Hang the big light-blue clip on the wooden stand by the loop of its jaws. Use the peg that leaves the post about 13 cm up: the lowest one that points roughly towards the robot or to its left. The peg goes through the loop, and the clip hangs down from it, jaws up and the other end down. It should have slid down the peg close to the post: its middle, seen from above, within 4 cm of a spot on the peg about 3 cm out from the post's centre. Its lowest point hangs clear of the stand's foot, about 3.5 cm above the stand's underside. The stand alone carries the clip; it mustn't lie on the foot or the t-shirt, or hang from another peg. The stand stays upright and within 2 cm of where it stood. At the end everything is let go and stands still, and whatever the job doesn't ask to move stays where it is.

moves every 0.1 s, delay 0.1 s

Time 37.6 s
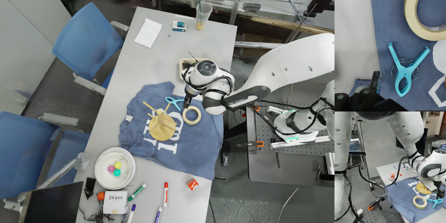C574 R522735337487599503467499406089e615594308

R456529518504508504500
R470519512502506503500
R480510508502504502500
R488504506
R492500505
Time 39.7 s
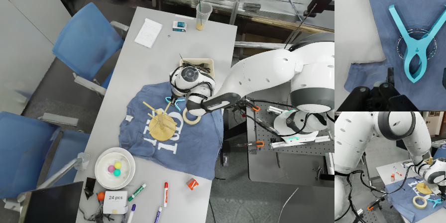C574 R508750343485599508459501409054e600610309

R481538504
R483533504
R486524503
R489518503
R491510502
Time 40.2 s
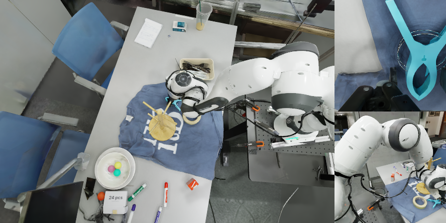C574 R504761344486599508459502409054e594619310

R493505501
R494501500
R495500500
R496500499
R498501500
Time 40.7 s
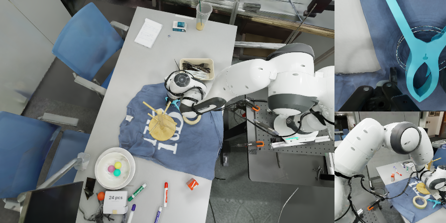C574 R503762344485599508459501409054e593621311

hold
hold
hold
hold
hold
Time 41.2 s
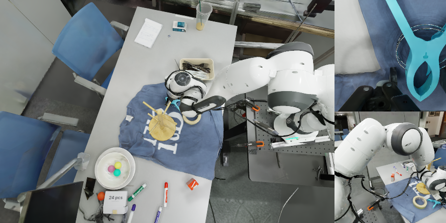C574 R502763344484599507458500409054e593622312

hold
hold
hold
R500499500500500500460
R500499500500500500460
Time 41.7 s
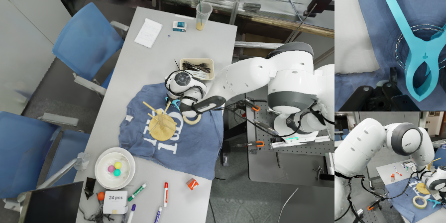C574 R502763344484599507459500409052e593622312

R500499500500500500460
R500499500500500500460
R500499500500500500466
R500499500500500500467
R500499500500500500467
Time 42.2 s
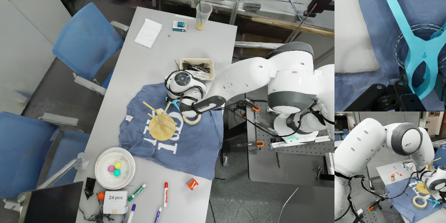C574 R502763344484598507459500409034e593621312

hold
R501494501501501501490
R501488502502501503490
R503476507505503507490
R508464511507505510490
R522447507510507514490
R534434499512510517490
